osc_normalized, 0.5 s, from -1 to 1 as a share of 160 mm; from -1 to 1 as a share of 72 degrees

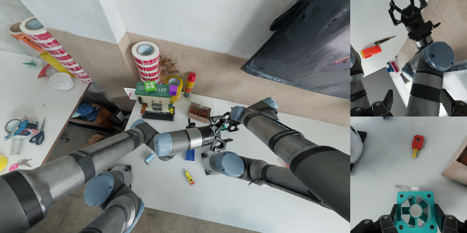R 232 -422 49, -8 49 -87, 99 16 0, 60. L 139 -280 343, 8 -98 -20, 88 -3 47, 77. Camera 69 6 762, 37 -13 -92, -15 -99 7

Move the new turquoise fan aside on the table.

[0.000, 0.001, -0.085, 0.000, 0.000, 0.000, 0.54, 0.000, 0.000, 0.000, 0.000, 0.000, 0.000, -0.79]
